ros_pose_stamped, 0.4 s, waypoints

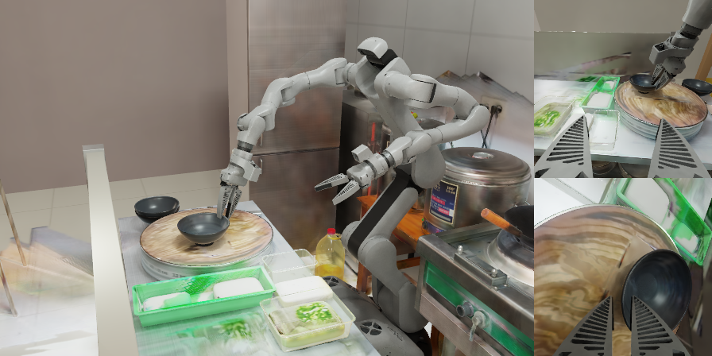R 662 114 158, 38 16 -91, 84 35 41, 29. L 335 262 242, 92 0 -39, 0 -100 -1, 119. Camera 1097 1663 880, -34 -88 -34, -93 36 0
right_pose: {position: {x: 0.6623, y: 0.1144, z: 0.1577}, orientation: {x: 0.540, y: 0.814, z: 0.176, w: 0.117}}
right_gripper: {position: 0.0286}
left_pose: {position: {x: 0.3355, y: 0.2617, z: 0.2422}, orientation: {x: -0.832, y: 0.001, z: -0.554, w: 0.003}}
left_gripper: {position: 0.1188}

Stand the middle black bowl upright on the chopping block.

right_pose: {position: {x: 0.6584, y: 0.1016, z: 0.1868}, orientation: {x: 0.544, y: 0.812, z: 0.175, w: 0.121}}
right_gripper: {position: 0.0298}
